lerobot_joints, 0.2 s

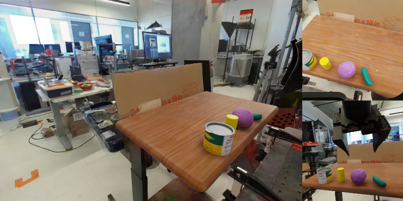R joints -23 77 56 -24 -27 -30, 344 -81 145, 75 18 -63, 28 -96 7, 74. Camera 260 439 240, 75 -57 -33, -61 -80 -1
{"j1.pos": -22.7, "j2.pos": 77.0, "j3.pos": 56.1, "j4.pos": -24.4, "j5.pos": -27.2, "j6.pos": -29.6, "grip.pos": 100}

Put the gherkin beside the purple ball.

{"j1.pos": -21.7, "j2.pos": 71.8, "j3.pos": 51.6, "j4.pos": -23.8, "j5.pos": -24.2, "j6.pos": -23.2, "grip.pos": 100}
